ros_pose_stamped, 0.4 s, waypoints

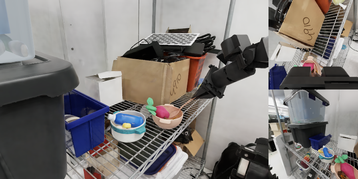R 458 -250 122, 74 -27 -62, -67 -41 -62, 3. Camera 241 291 358, 65 -67 -36, -72 -70 0
pose: {position: {x: 0.4583, y: -0.2496, z: 0.1215}, orientation: {x: -0.727, y: 0.531, z: -0.418, w: 0.123}}
gripper: {position: 0.0029}

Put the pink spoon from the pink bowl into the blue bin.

pose: {position: {x: 0.4591, y: -0.2444, z: 0.1849}, orientation: {x: -0.741, y: 0.508, z: -0.425, w: 0.109}}
gripper: {position: 0.0000}
